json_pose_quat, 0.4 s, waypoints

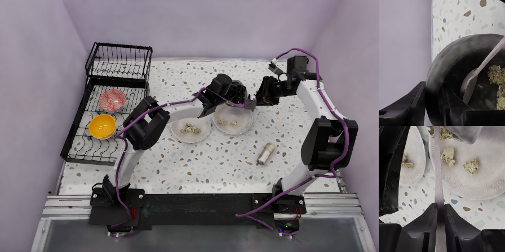R 359 -206 162, 36 60 -72, 10 -79 -60, 10. L 447 -151 151, 59 -73 -35, -52 -2 -85, 16. Camera -195 32 942, 49 1 -87, 4 -100 1
{"right": {"position": [0.359, -0.206, 0.162], "rotation": [0.324, -0.927, 0.011, -0.188], "gripper": 0.010}, "left": {"position": [0.447, -0.151, 0.151], "rotation": [0.072, -0.431, 0.698, -0.568], "gripper": 0.016}}

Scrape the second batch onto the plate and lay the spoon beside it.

{"right": {"position": [0.330, -0.211, 0.143], "rotation": [0.303, -0.947, -0.007, -0.103], "gripper": 0.000}, "left": {"position": [0.448, -0.163, 0.182], "rotation": [0.078, -0.402, 0.671, -0.619], "gripper": 0.000}}
